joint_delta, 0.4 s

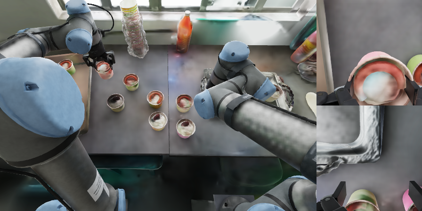R joints -63 -92 -122 -56 90 121, 453 -224 107, 0 0 -100, -100 9 0, 87. L joints -80 -113 -90 -67 90 0, 639 287 131, -1 -1 -100, 17 -99 0, 69. Camera 76 -3 748, 49 1 -87, 1 -100 -1

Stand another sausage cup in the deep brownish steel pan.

R667488511500499667501 L625480527494502624499
